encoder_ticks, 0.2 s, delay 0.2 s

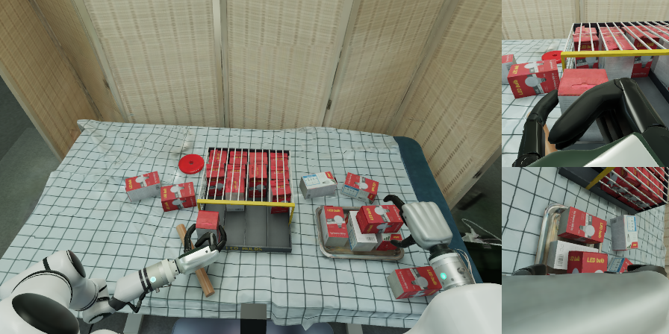R joints 10 -74 3 -88 -90 85 -15, 351 -354 182, 43 45 -78, 84 13 53, 96, tips -16 72 137, -24 156 139, -30 84 91, -39 83 66, -55 82 58. L joints -36 -112 21 -39 104 90 97, 369 126 101, 97 -2 -22, -3 -100 -2, 62, tips 2 83 132, 17 136 149, 20 81 84, 34 84 73, 49 86 63. Camera -44 12 827, 66 -1 -75, 1 -100 2
2158,1206,2083,1045,1027,3019,1877,96,-16,72,137,-24,156,139,-30,84,91,-39,83,66,-55,82,58,1635,769,2290,1609,3228,3071,3155,62,2,83,132,17,136,149,20,81,84,34,84,73,49,86,63

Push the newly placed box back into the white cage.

2158,1206,2083,1045,1027,3019,1877,96,-16,72,137,-24,156,139,-30,84,91,-39,83,66,-55,82,58,1628,866,2318,1370,3237,3043,3218,62,2,83,132,17,137,149,20,81,84,34,84,73,49,86,63
